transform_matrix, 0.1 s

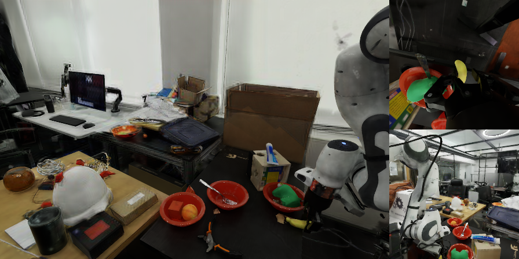R 394 -79 27, 10 -4 -99, -50 86 -8, 53. Camera 273 594 611, 68 -63 -37, -67 -74 1
matrix: -0.861 -0.499 0.098 0.394 -0.505 0.862 -0.041 -0.079 -0.064 -0.085 -0.994 0.027; gripper: 0.053

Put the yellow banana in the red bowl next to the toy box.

matrix: -0.858 -0.502 0.105 0.395 -0.509 0.860 -0.048 -0.082 -0.066 -0.095 -0.993 0.020; gripper: 0.054
